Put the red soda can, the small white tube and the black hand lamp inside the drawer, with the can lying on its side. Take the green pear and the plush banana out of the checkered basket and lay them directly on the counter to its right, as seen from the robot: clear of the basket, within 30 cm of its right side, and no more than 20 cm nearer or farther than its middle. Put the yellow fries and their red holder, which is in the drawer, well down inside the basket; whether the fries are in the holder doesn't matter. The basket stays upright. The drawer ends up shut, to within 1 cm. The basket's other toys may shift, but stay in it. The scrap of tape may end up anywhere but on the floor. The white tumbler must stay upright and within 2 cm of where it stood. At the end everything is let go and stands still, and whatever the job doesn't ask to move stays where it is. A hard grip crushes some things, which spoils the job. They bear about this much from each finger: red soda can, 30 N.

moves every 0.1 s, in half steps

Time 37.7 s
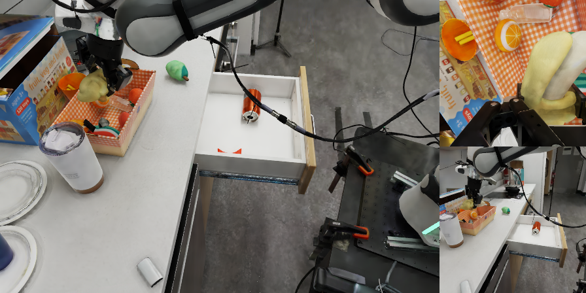C551 R432618388464593508578535448053e574548365

R506492500
hold
R499504502
R497506501
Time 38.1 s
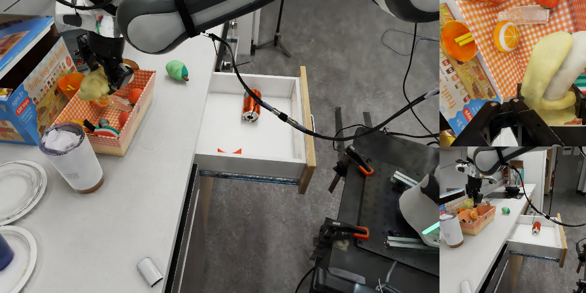C551 R433618388465593508578534448053e574546365

R495504502
R495500502
R495500502
R495500502
R495500502
R495500502
R495500502
R505494530502504501490
R515486558500506500490
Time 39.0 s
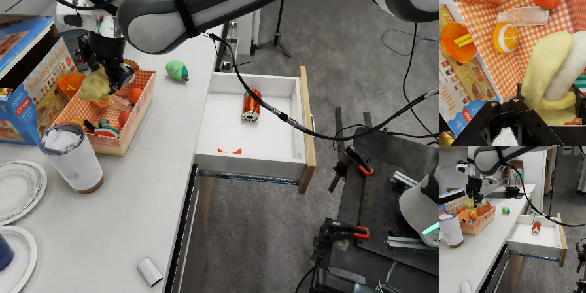C551 R433618389465593509578534447052e575546365

R534476607500512500490
R548466641501516498490
R563460664501518498490
R569456669500518496490
